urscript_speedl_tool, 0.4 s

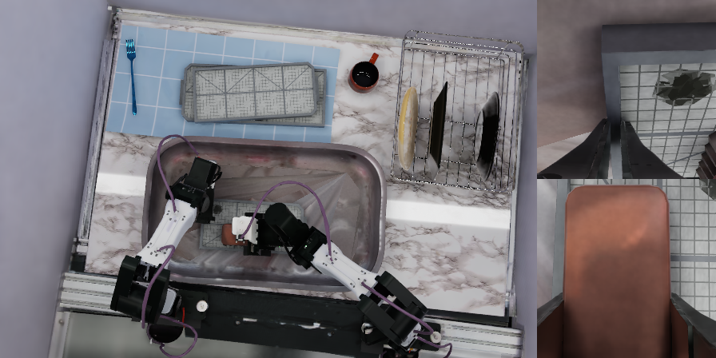R -61 1454 57, -83 55 3, 4 1 100, 52. L -176 1478 106, 3 100 5, 100 -2 -6, 7. Camera 1505, 0 99 14, 100 0 0

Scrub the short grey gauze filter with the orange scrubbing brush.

speedl(in_tool([-0.058, 0.003, -0.071, -0.01, 0.01, 0.02]), a=5) # right
rq_move(223) # right
speedl(in_tool([0.000, 0.001, 0.000, 0.00, 0.00, 0.00]), a=5) # left
rq_move(255) # left
